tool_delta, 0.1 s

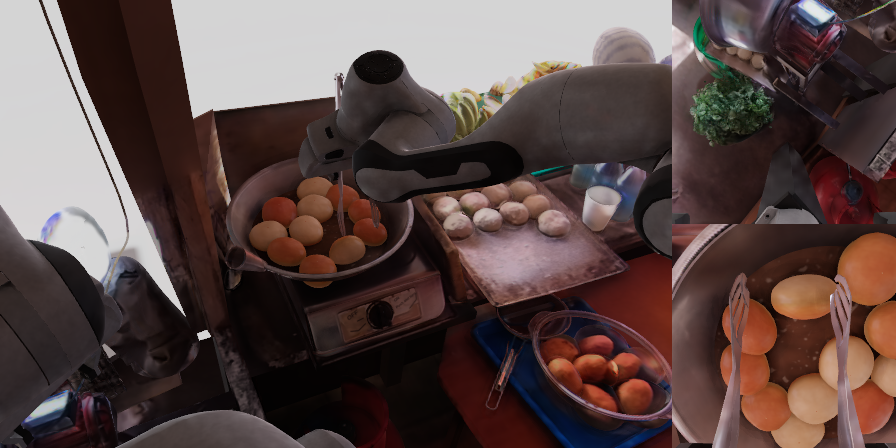R 29 649 858, -11 92 37, -94 2 -34, 57. L -307 576 342, 1 100 0, 50 0 87, 78. Camera 983, 0 67 74, 100 0 0

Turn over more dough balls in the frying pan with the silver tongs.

R469511530497522498499 L500500500
